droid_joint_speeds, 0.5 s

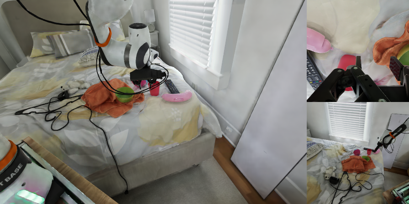R joints -35 42 31 -119 -28 166 -20, 629 24 115, 23 19 -95, -56 83 4, 52. Camera 44 -428 535, 67 47 -58, 52 -85 -9

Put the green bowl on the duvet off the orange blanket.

[0.04, -0.03, 0.08, -0.14, -0.37, 0.08, -0.46, 0.51]
